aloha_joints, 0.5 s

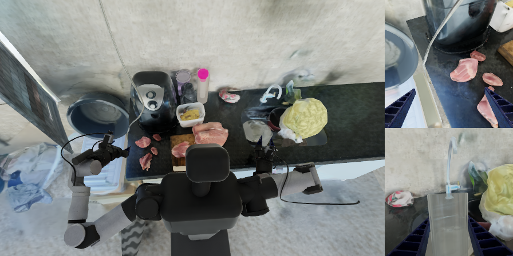R joints -28 -91 89 -126 63 94 55, 364 -443 115, 96 -27 11, -27 -96 -5, 52. L joints 45 67 58 -123 109 51 117, 343 410 182, 75 -32 -58, -39 -92 0, 103. Camera -192 38 1222, 51 -3 -86, -6 -100 -1
[0.782, 1.172, 1.013, -2.141, 1.905, 0.890, 2.047, 1.00, -0.489, -1.585, 1.560, -2.203, 1.091, 1.639, 0.960, 0.51]

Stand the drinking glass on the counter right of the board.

[0.782, 1.172, 1.013, -2.141, 1.905, 0.890, 2.047, 1.00, -0.196, -1.301, 1.562, -1.552, 1.617, 1.903, 1.307, 0.11]
